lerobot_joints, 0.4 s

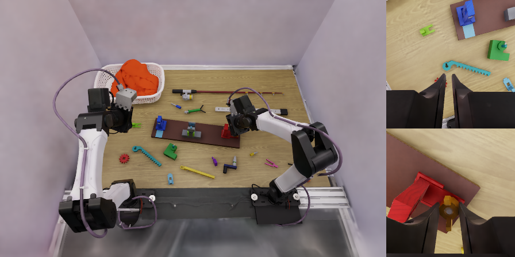R joints 25 92 52 -24 1 3, 303 -162 43, 41 18 -89, 37 -93 -2, 28. L joints 6 60 64 -57 18 23, 250 293 211, 59 -25 -77, -40 -92 0, 10. Camera -183 49 938, 49 -1 -87, -1 -100 1
{"right_j1.pos": 24.9, "right_j2.pos": 91.5, "right_j3.pos": 52.3, "right_j4.pos": -23.6, "right_j5.pos": 1.0, "right_j6.pos": 2.9, "right_grip.pos": 32, "left_j1.pos": 5.8, "left_j2.pos": 60.2, "left_j3.pos": 63.6, "left_j4.pos": -56.7, "left_j5.pos": 18.3, "left_j6.pos": 22.9, "left_grip.pos": 12}

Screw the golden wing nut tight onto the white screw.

{"right_j1.pos": 27.9, "right_j2.pos": 92.1, "right_j3.pos": 52.0, "right_j4.pos": -25.2, "right_j5.pos": 13.6, "right_j6.pos": 30.5, "right_grip.pos": 0, "left_j1.pos": 5.8, "left_j2.pos": 60.2, "left_j3.pos": 63.6, "left_j4.pos": -56.7, "left_j5.pos": 18.3, "left_j6.pos": 22.9, "left_grip.pos": 12}
